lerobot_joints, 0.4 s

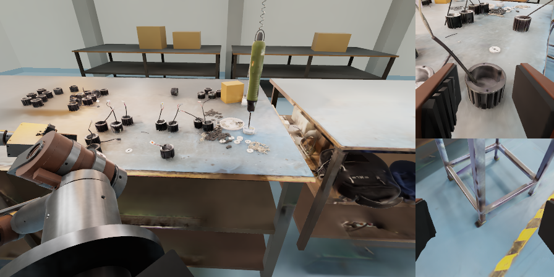R joints -101 77 113 -100 26 45 -11, 673 -469 -340, 77 0 -64, 0 -100 0, 72. L joints -36 -61 -41 -83 -124 116 49, 154 799 77, 91 -26 -31, -28 -96 0, 35. Torso joints 232. Base. Head 49 31. Camera 122 55 437, 57 64 -51, 75 -66 0
{"right_j1.pos": -100.9, "right_j2.pos": 77.4, "right_j3.pos": 113.4, "right_j4.pos": -99.5, "right_j5.pos": 25.9, "right_j6.pos": 44.8, "right_j7.pos": -11.0, "right_grip.pos": 100, "left_j1.pos": -36.3, "left_j2.pos": -61.4, "left_j3.pos": -41.5, "left_j4.pos": -83.1, "left_j5.pos": -123.7, "left_j6.pos": 115.9, "left_j7.pos": 49.0, "left_grip.pos": 49, "t1.pos": 232.0, "forward.pos": 0.0, "left.pos": 0.0, "turn_left.pos": 0.0, "pan.pos": 48.6, "tilt.pos": 31.5}

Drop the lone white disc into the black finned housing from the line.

{"right_j1.pos": -100.9, "right_j2.pos": 77.4, "right_j3.pos": 113.4, "right_j4.pos": -99.5, "right_j5.pos": 25.9, "right_j6.pos": 44.8, "right_j7.pos": -11.0, "right_grip.pos": 100, "left_j1.pos": -33.7, "left_j2.pos": -59.4, "left_j3.pos": -41.9, "left_j4.pos": -83.6, "left_j5.pos": -123.1, "left_j6.pos": 117.0, "left_j7.pos": 51.7, "left_grip.pos": 48, "t1.pos": 232.0, "forward.pos": 0.0, "left.pos": 0.0, "turn_left.pos": 0.0, "pan.pos": 48.6, "tilt.pos": 31.5}
